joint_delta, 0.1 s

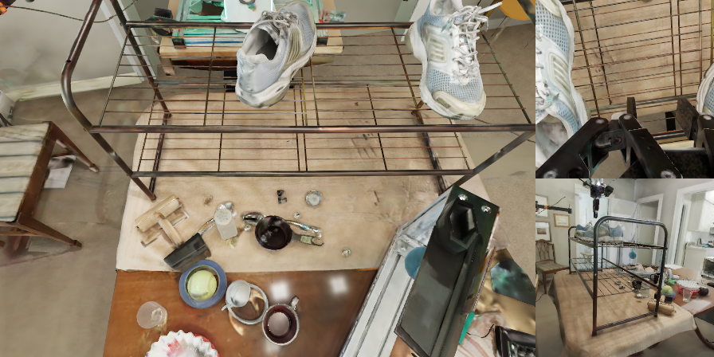R joints 24 -8 6 -116 0 107 -142, 444 257 473, 0 -1 -100, -15 -99 1, 43. Camera 908 65 739, -45 0 -89, 0 100 0

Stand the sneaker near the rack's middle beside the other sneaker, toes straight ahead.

R475473470474502503480499
